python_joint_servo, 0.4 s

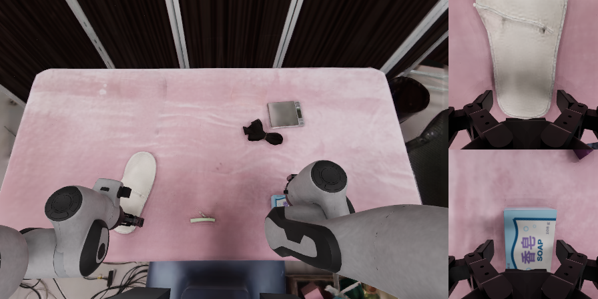R joints -9 7 11 -161 -8 168 53, 369 -227 34, 1 0 -100, -100 -2 -1, 81. L joints 11 3 -3 -173 4 176 -34, 297 283 23, 1 0 -100, -13 -99 0, 85. Camera 223 -26 854, 36 1 -93, 4 -100 0
right.servo_j([-0.161, 0.126, 0.193, -2.810, -0.136, 2.939, 0.925])
right.gripper.move(0.081)
left.servo_j([0.194, 0.048, -0.061, -3.017, 0.069, 3.074, -0.596])
left.gripper.move(0.085)

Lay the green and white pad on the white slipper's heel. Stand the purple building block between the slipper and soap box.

right.servo_j([-0.206, -0.270, 0.191, -2.890, 0.096, 2.620, 0.878])
right.gripper.move(0.071)
left.servo_j([0.116, -0.332, -0.288, -3.062, -0.554, 2.763, 0.134])
left.gripper.move(0.059)
